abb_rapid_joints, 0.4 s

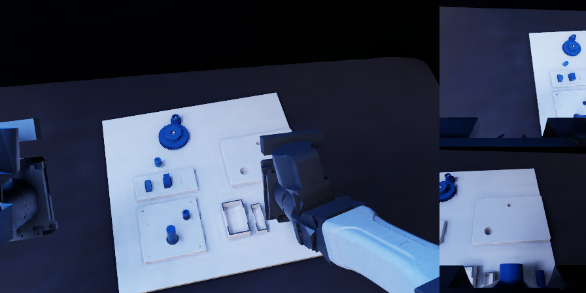R joints 15 94 50 1 11 10, 395 -166 62, 74 1 -67, 1 -100 -1, 29. L joints -9 81 73 -43 -6 -7, 346 210 190, 63 1 -78, 2 -100 0, 23. Camera -3 3 823, 57 -9 -82, -15 -99 0
T_ROB_R: MoveAbsJ [15.4,93.9,50.0,0.6,10.8,10.1], vmax, fine, tool0;
T_ROB_R: g_MoveTo 29.2;
T_ROB_L: MoveAbsJ [-8.7,81.2,72.9,-43.2,-6.1,-7.4], vmax, fine, tool0;
T_ROB_L: g_MoveTo 22.6;

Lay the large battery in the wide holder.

T_ROB_R: MoveAbsJ [23.8,97.6,65.9,-16.8,13.4,15.9], vmax, fine, tool0;
T_ROB_R: g_MoveTo 0.0;
T_ROB_L: g_MoveTo 22.7;
